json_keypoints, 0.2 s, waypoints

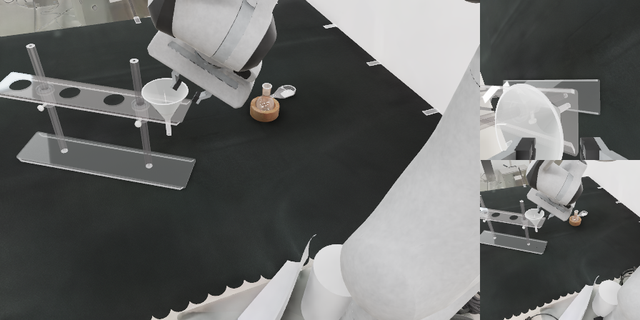R 487 176 242, 24 42 -88, -44 -76 -48, 34. Camera -184 309 719, 67 -25 -70, -31 -95 4
{"arm": {"points": [458.1, 125.7, 347.3, 498.5, 196.2, 254.9, 474.6, 155.1, 229.0]}}

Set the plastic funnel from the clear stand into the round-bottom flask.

{"arm": {"points": [466.1, 133.6, 333.3, 506.5, 203.4, 240.5, 483.0, 162.1, 214.9]}}
